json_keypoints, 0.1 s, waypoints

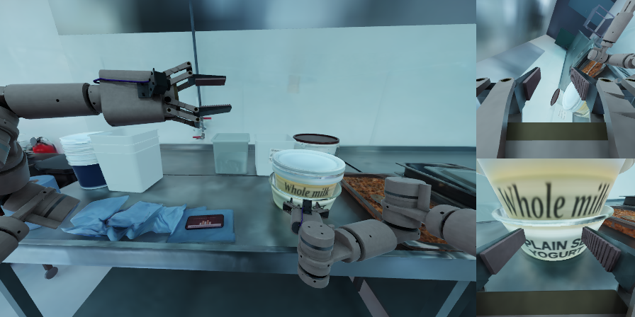R 576 -246 88, 93 -32 -16, -32 -95 1, 81. L 378 32 466, 30 -95 4, -43 -18 -88, 50. Base. Head 0 19. Camera 44 1 452, 94 1 -33, 0 -100 -1
{"right": {"points": [463.8, -208.1, 107.3, 592.3, -198.4, 88.0, 559.6, -294.4, 88.9]}, "left": {"points": [341.0, 146.3, 461.1, 362.5, 25.9, 435.1, 392.6, 38.2, 496.8]}, "base": [0.0, 0.0, 0.000], "head": [0.000, 0.330]}

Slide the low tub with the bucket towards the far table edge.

{"right": {"points": [463.8, -208.3, 107.6, 592.2, -198.4, 87.8, 559.7, -294.4, 89.1]}, "left": {"points": [341.3, 146.3, 460.6, 362.4, 25.8, 434.9, 392.9, 38.3, 496.7]}, "base": [-14.5, 5.9, 0.000]}
